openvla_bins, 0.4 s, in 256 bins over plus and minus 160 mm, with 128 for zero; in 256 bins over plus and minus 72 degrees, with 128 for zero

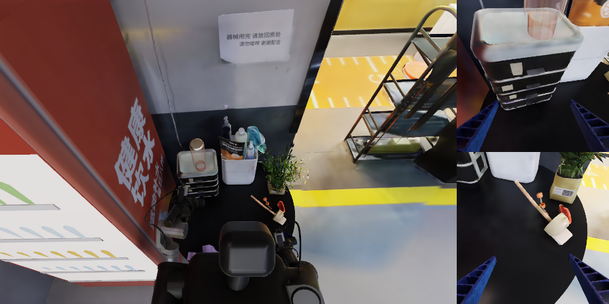R 245 438 1272, -14 -35 93, 97 -26 5, 103. L -187 213 1264, 18 -43 89, 98 8 -16, 103. Camera 1432, 0 -56 -83

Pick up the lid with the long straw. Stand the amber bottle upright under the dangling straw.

149 109 160 130 145 88 255 136 99 114 146 162 98 255
